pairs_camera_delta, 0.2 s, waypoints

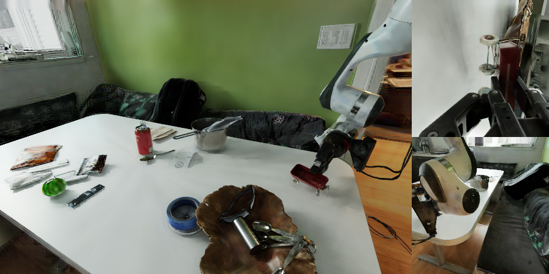R 342 113 627, -70 61 -37, -27 -71 -65, 23. Camera 439, -3 -90 -43

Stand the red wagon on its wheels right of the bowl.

position x=-8 y=-4 z=+7 rotation rx=+1.0 ry=-0.4 rz=+3.0 grip=-23
